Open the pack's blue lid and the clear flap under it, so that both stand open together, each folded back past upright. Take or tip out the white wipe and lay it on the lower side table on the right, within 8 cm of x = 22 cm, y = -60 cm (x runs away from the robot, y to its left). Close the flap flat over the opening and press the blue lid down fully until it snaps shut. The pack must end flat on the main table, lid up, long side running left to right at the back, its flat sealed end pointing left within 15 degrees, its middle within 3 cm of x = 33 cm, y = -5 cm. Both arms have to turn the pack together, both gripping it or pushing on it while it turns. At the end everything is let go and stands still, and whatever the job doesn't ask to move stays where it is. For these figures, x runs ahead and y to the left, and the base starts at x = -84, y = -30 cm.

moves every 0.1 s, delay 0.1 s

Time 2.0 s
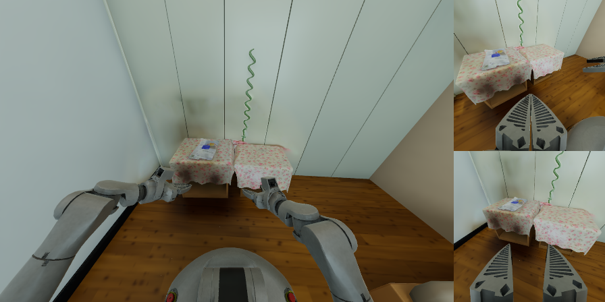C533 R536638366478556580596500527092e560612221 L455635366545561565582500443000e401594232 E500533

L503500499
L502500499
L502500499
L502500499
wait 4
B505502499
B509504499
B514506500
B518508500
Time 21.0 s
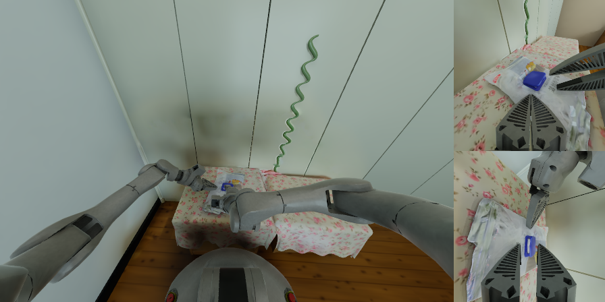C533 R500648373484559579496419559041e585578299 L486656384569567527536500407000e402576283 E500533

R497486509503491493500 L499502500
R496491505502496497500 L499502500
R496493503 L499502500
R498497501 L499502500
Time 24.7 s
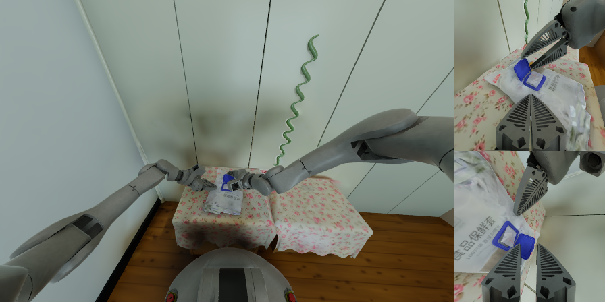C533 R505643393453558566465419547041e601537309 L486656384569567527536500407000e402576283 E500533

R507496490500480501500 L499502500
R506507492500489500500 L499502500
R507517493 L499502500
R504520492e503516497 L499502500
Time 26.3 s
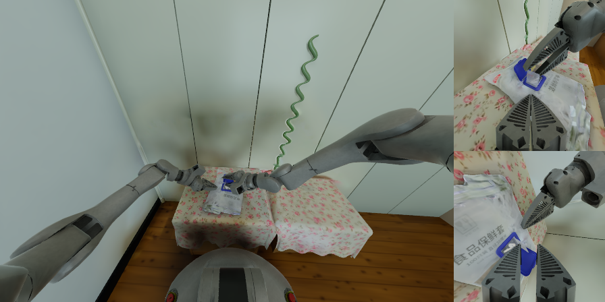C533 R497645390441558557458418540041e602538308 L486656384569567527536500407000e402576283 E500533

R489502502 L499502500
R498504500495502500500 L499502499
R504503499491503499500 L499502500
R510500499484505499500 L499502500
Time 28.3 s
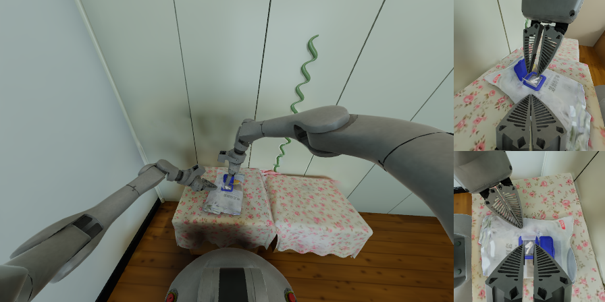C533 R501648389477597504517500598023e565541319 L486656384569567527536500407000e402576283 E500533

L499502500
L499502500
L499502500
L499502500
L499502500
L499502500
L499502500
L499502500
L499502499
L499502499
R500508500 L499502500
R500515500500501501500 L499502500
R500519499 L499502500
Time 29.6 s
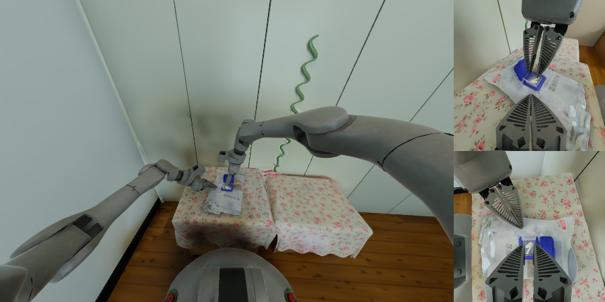C533 R501651389477597504518500598023e564542319 L486656384569567527536500407000e402576283 E500533

R500519500 L499502500
R500516500 L499502500
R501515499 L499502500
R501514500 L499502500
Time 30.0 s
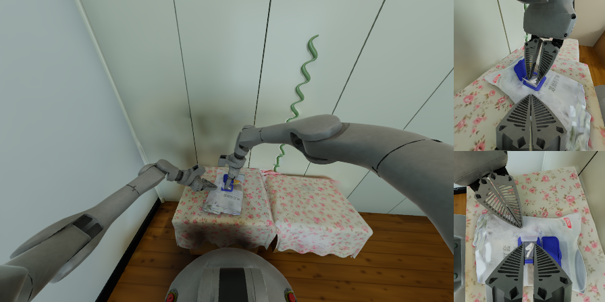C533 R501656388476597503519501598023e563546318 L486656384569567527536500407000e402576283 E500533

R501513501 L499502500
R501509501 L499502500
R501505500 L499502500
R502504499501499499495
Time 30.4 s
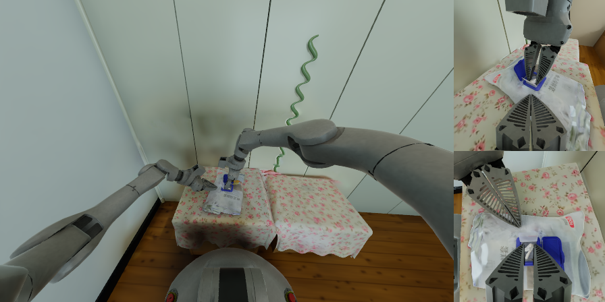C533 R501659389476597504519501598022e562549318 L486656384569567527536500407000e402576283 E500533

R502504499501499499495
R502503499500500499495
R502501501500500499495
R502501501500500499495
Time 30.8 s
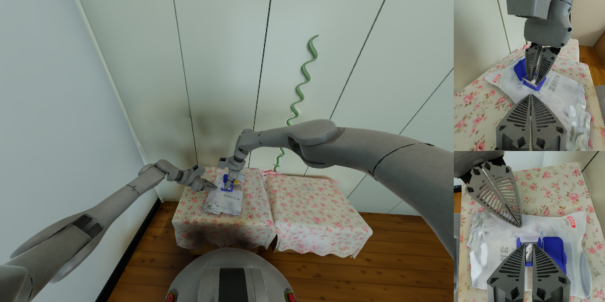C533 R501659388476597504518500598015e562549318 L486656384569567527536500407000e402576283 E500533

R500500500500500500495
R500500500500500500495
R500500501500500500495
R500500501500500500509
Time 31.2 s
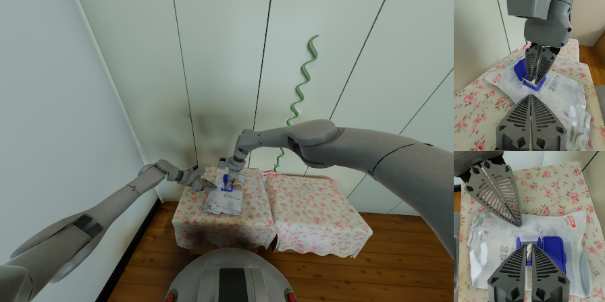C533 R501659388477597504518500598013e562549318 L486656384569567527536500407000e402576283 E500533

hold
R498497500
R496494501
R496488501
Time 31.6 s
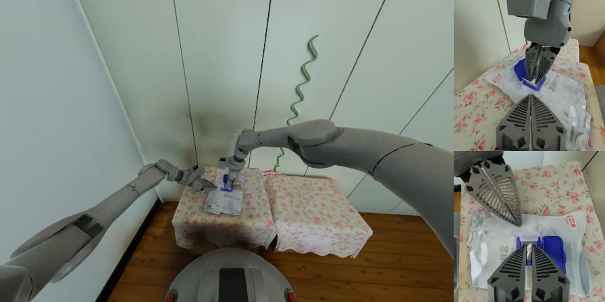C533 R501659388477597504518500598013e562548318 L486656384569567527536500407000e402576283 E500533

R497483501
R498479501
R498477502
R508474501500503501500
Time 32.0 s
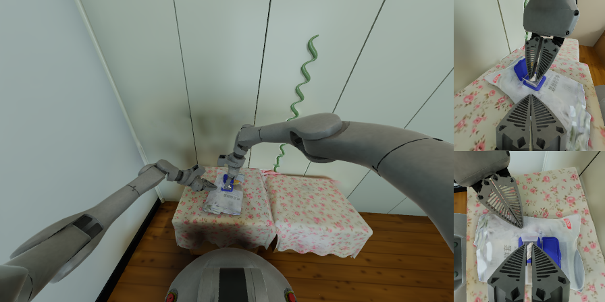C533 R501653388477597504518500598013e565544319 L486656384569567527536500407000e402576283 E500533

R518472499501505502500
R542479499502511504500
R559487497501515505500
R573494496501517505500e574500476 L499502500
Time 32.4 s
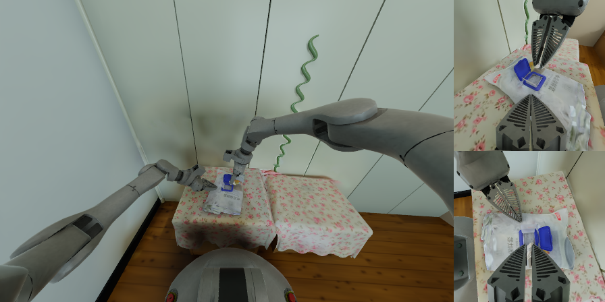C533 R511646387475596508527499596013e579537318 L486656384569567527536500407000e402576283 E500533

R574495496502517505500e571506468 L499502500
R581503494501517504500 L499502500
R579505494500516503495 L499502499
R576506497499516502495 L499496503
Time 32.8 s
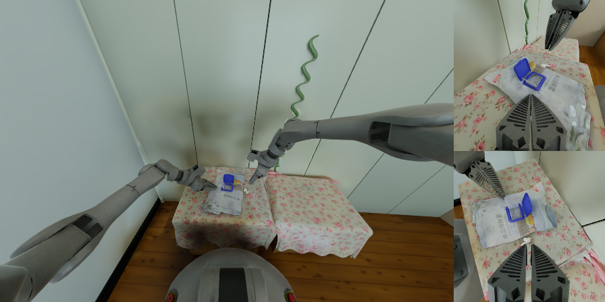C533 R545645385473595516550500586005e606537306 L486656384569567527536500407000e402576283 E500533

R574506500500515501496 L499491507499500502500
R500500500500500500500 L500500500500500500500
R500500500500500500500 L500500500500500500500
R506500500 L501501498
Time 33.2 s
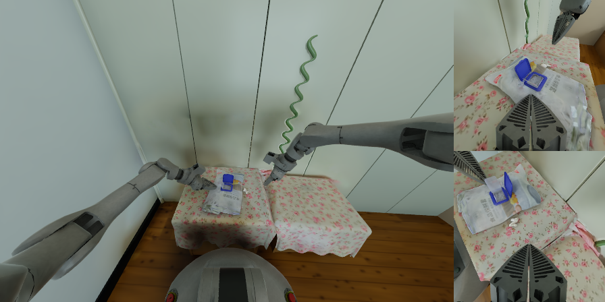C533 R558647384474595518557500582000e613538299 L485656385568568527536500407000e402576284 E500533

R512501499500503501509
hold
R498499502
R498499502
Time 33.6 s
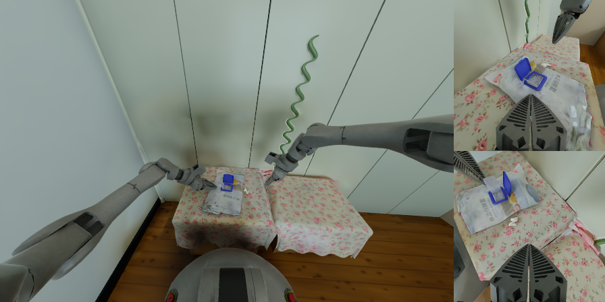C533 R560647384474595519559500581000e614538298 L485656385568569526536500407000e402575284 E500533

R498499502
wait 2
R494501501499501499514 L501494504500500500490
R488503500499502499507 L501489507499500501500
R478508498498504498507 L506483511
R471512495497506498500 L510480512500500502500
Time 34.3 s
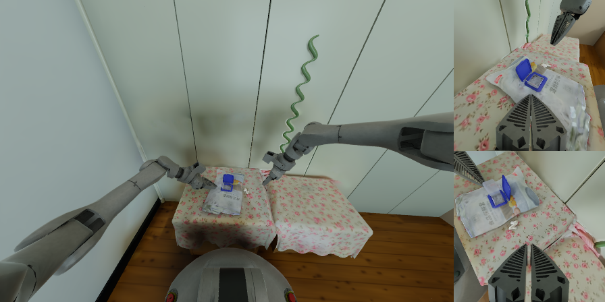C533 R555647385476595519562500578008e611539301 L486653386567570525536498407000e403574286 E500533

R466514494497506497513 L519485507
R466516494497507497511 L526489502
R466516494496506497514 L529495498
R468515493496506497510 L529497498
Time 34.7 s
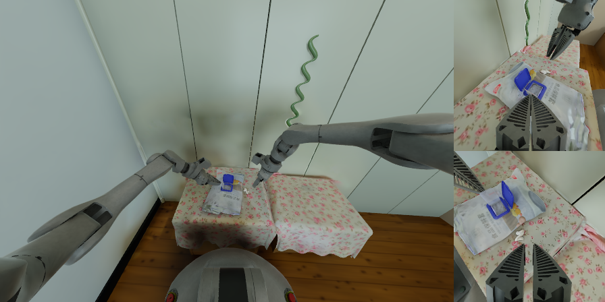C533 R542651385480596519570500571025e602542307 L494649387566571525536499407000e406574289 E500533

R475511494497504497509e477516511 L526501498
R483510494498502498505e484513506 L524504498
R494510493 L518507499
R499505496 L513509499
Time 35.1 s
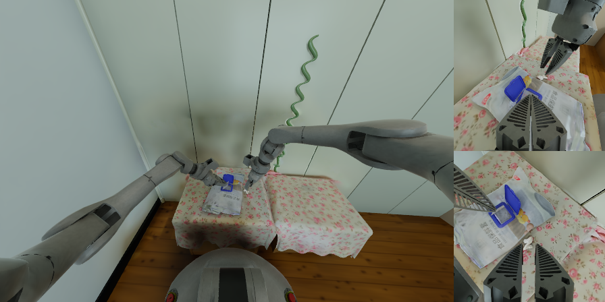C533 R534654384483597518573500568033e595546311 L504650385566571525536499407000e409576290 E500533

R501503498 L503500501
R501503497 L495491502
R501503497 L485485503
R501503497 L478483503501500499500
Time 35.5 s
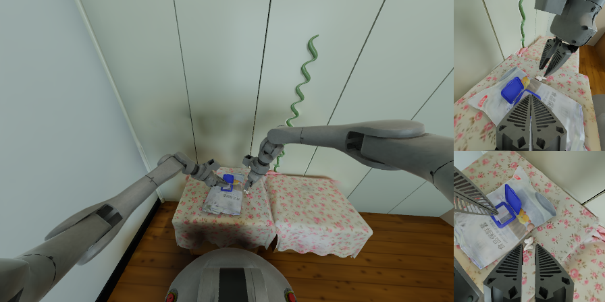C533 R534654384484597518573500568033e595546311 L502649385566571525536499407000e408576289 E500533

R501502497 L471492500501500497500
R501502498 L468501497502500496500
L469510495501500497500
L473511495501500497500
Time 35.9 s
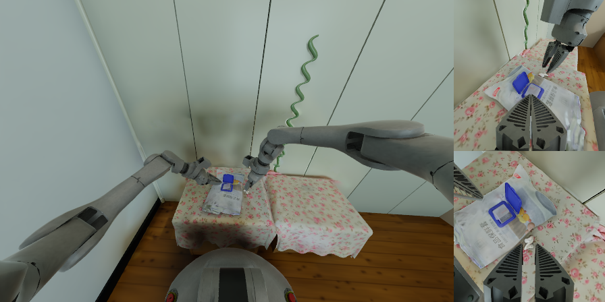C533 R534654384484597517573500568033e595547311 L492647385568568526536500407000e403575285 E500533

L484511497
Re500495502 L493513498
Re500494502 L499513499
R495495505 L501513500
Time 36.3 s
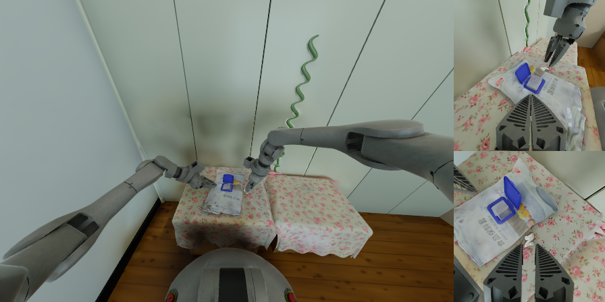C533 R535655383484597517573500568033e595546311 L485652384569567526536499407000e401575282 E500533

R497498502 L502512501
L501512501
L500508501e500498503
L500503501e499497502
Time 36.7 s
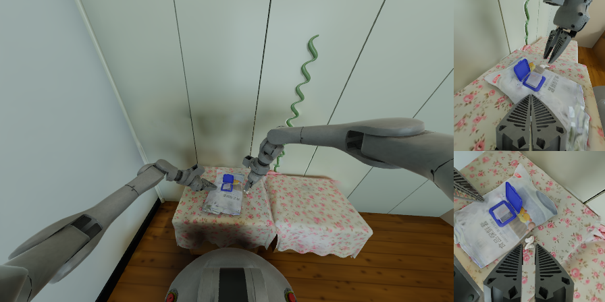C533 R534655383484597517573500568033e595545311 L486656384570566526536499407000e402576282 E500533

L498501502
L498501501
L498501501
L499501501
L499501501
L499501501
L499501501
L499501501
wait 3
R499505501
R498509503
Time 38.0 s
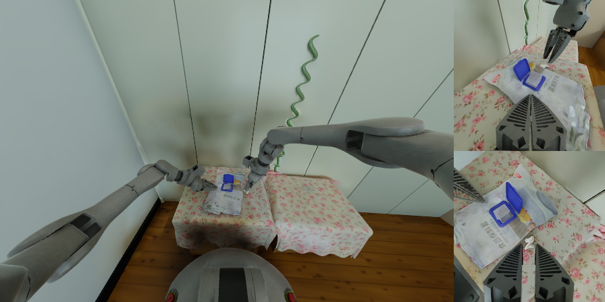C533 R534655384484597517573500568033e594545311 L486656384570566527536500407000e402576283 E500533

R498513503
R498515503
R499514501
R499512500
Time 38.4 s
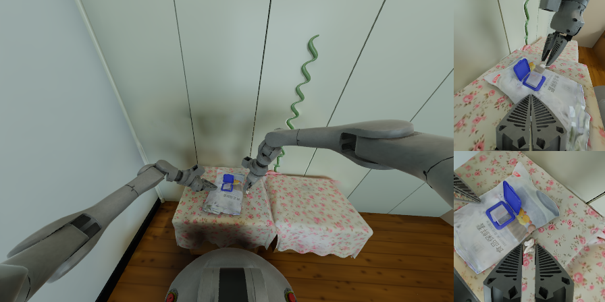C533 R533658385483597517573501568033e592547312 L486656384570566527536500407000e402576283 E500533

R500511500
R500510500
R501507500
R501505499
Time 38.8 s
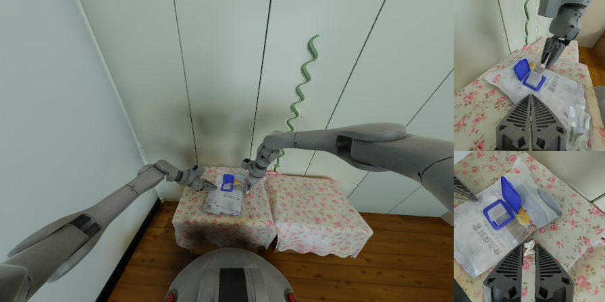C533 R532661385483597517573501568033e591549312 L486656384570566527536500407000e402576283 E500533

R501504499500499499495
R501504499500499499495
R502503499500500499495
R502503499500500499495
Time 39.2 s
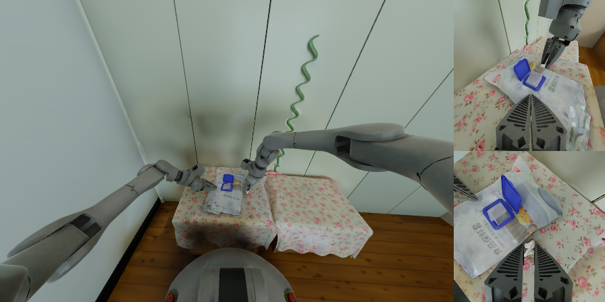C533 R532662386484597517573500568027e590549312 L486656384570566527536500407000e402576283 E500533

R501502499499500500495
R500501499499500500495
R502501500500500499495
R501501500500500500495
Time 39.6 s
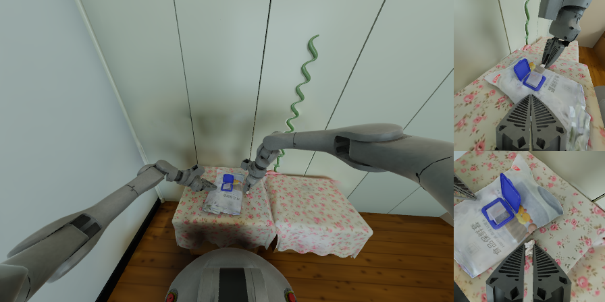C533 R533662385484597517573500568018e590549312 L486656384570566527536500407000e402576283 E500533

R499500499500500500495
R499500500500500500495
R499500500500500500495
R499500499500500500495
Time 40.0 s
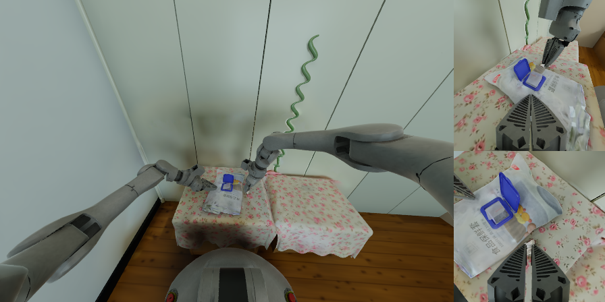C533 R533662385485597517573500568012e590549312 L486656384570566527536500407000e402576283 E500533

R500500499500500500495
R500500499499500500509
hold
hold
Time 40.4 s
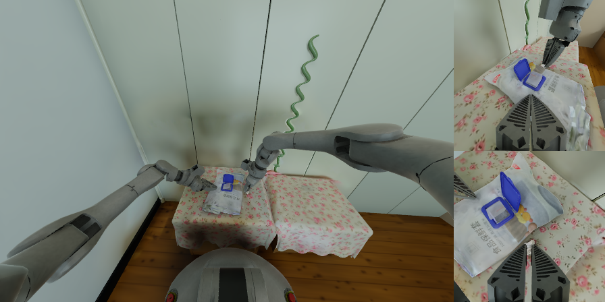C533 R533662385484597516573500568012e590549312 L486656384570566527536500407000e402576283 E500533

hold
hold
R502496501
R503491501
R504489500
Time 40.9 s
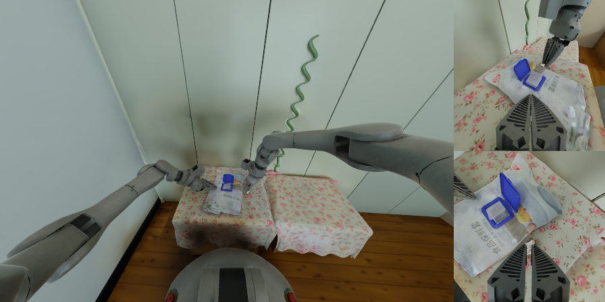C533 R533661385485597517573500568012e590548313 L486656384570566527536500407000e402576283 E500533

R503488500
R501492501
R499496501
hold
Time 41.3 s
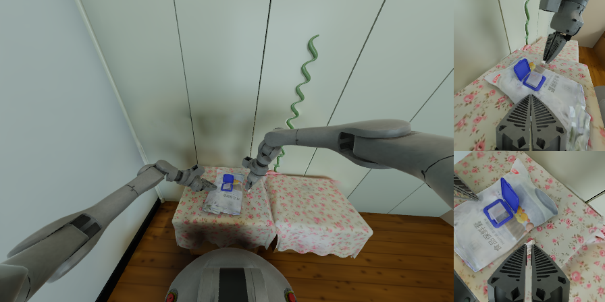C533 R534658385485597517573500568012e592547312 L486656384570566527536500407000e402576283 E500533

hold
R507499500
R514498500501501501500
R531498501502502501500
R544497502502503501500
